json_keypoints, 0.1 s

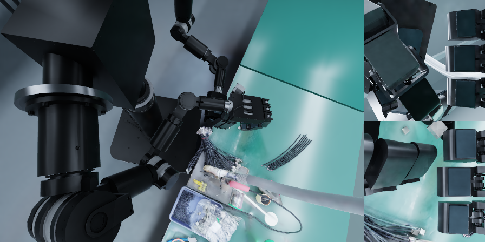R 467 9 197, -13 -1 -99, -85 52 11, 11, tips -111 -71 126, -92 -89 115, -66 -104 116, -44 -123 112. L 458 -9 195, 63 -21 75, -47 -87 15, 25, tips -112 69 129, -97 98 126, -74 117 126, -51 135 118. Base. Camera 254 -320 920, -6 31 -95, 98 19 0
{"right": {"points": [482.4, 9.6, 315.9, 479.8, 0.4, 195.3, 453.4, 16.6, 198.6], "thumb": [-110.5, -70.9, 126.2], "index": [-91.8, -88.8, 114.9], "middle": [-66.0, -104.0, 115.6], "ring": [-43.7, -122.7, 112.1]}, "left": {"points": [381.8, 16.5, 105.7, 447.0, -28.1, 198.8, 468.1, 11.0, 191.8], "thumb": [-112.1, 68.5, 128.6], "index": [-96.7, 97.6, 125.6], "middle": [-74.1, 117.5, 126.2], "ring": [-50.6, 134.6, 118.1]}, "base": [0.0, 0.0, 0.000]}

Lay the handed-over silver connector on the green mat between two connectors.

{"right": {"points": [482.5, 9.5, 315.0, 479.6, 0.8, 194.4, 453.7, 16.7, 197.8], "thumb": [-110.4, -71.0, 126.1], "index": [-91.9, -89.0, 114.9], "middle": [-65.9, -104.0, 116.3], "ring": [-43.6, -122.5, 112.0]}, "left": {"points": [381.1, 16.8, 105.0, 448.6, -23.4, 197.5, 465.2, 7.7, 192.0], "thumb": [-112.0, 69.9, 127.5], "index": [-91.6, 90.9, 121.6], "middle": [-68.2, 109.1, 121.6], "ring": [-45.1, 126.2, 113.6]}, "base": [0.1, 0.0, 0.000]}
